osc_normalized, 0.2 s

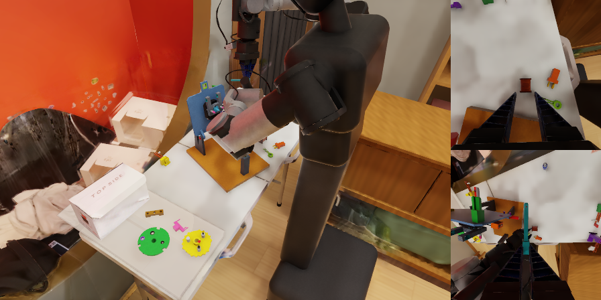R 361 -186 266, -6 26 -96, -22 -95 -24, 14. L 254 -136 57, -8 -50 -86, -99 16 0, 41. Camera -172 843 942, 38 -62 -68, -85 -53 0

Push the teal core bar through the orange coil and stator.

[-0.015, 0.019, 0.052, 0.088, -0.165, 0.539, 1.00, 0.001, 0.002, -0.001, 0.000, 0.001, 0.001, 0.20]
